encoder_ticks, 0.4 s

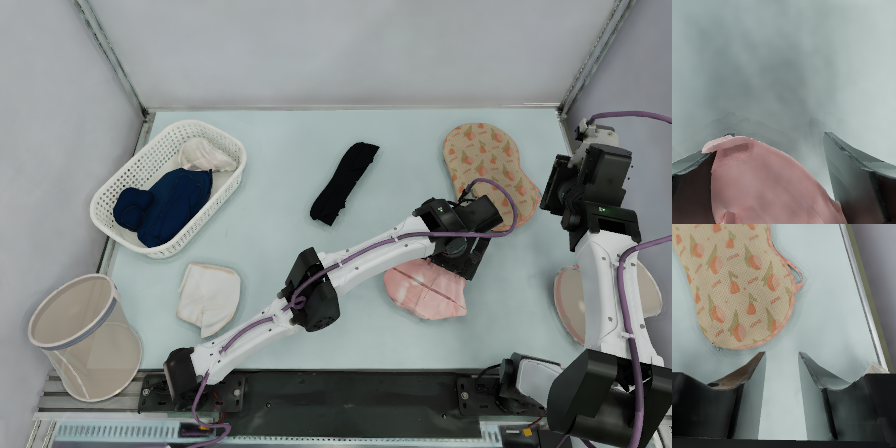R joints -15 67 59 -29 0 0, 332 -391 217, 78 -19 -60, -24 -97 0, 28. L joints -64 161 163 -69 -10 -32, 267 -209 46, 33 -27 -91, -50 -86 7, 71. Camera -174 1 963, 51 3 -86, 2 -100 -2
1882,2812,2716,1720,2047,2046,28,1317,3880,3904,1260,1939,1680,71

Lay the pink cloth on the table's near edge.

1882,2812,2716,1720,2047,2046,28,1326,3918,3917,1285,1918,1693,65
